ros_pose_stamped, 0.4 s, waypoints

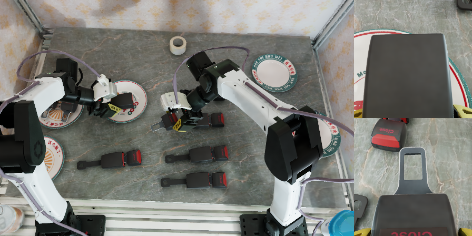R 308 1 124, -27 64 -72, 94 34 -4, 53. L 394 193 67, 12 -78 -61, -98 -18 3, 49. Camera 3 8 839, 40 -2 -92, -1 -100 2
right_pose: {position: {x: 0.3077, y: 0.0007, z: 0.1242}, orientation: {x: -0.537, y: -0.755, z: -0.199, w: 0.320}}
right_gripper: {position: 0.0529}
left_pose: {position: {x: 0.3936, y: 0.1933, z: 0.0670}, orientation: {x: 0.693, y: -0.572, z: 0.329, w: 0.292}}
left_gripper: {position: 0.0486}

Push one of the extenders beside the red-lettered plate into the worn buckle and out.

right_pose: {position: {x: 0.3372, y: 0.0578, z: 0.1081}, orientation: {x: -0.459, y: -0.784, z: -0.199, w: 0.369}}
right_gripper: {position: 0.0118}
left_pose: {position: {x: 0.4337, y: 0.1697, z: 0.0477}, orientation: {x: 0.654, y: -0.588, z: 0.362, w: 0.310}}
left_gripper: {position: 0.0057}
